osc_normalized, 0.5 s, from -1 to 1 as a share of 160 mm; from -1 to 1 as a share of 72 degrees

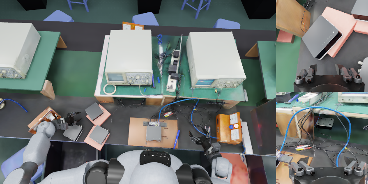R 301 -326 158, 80 22 -56, 27 -96 0, 90. L 377 513 57, 54 -36 -76, -83 -9 -55, 48. Camera 29 45 1307, 42 3 -91, 6 -100 0

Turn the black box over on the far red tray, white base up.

[0.000, 0.000, 0.000, 0.000, 0.000, 0.000, -1.00, 0.068, -0.035, 0.018, 0.078, -0.151, -0.231, -0.23]
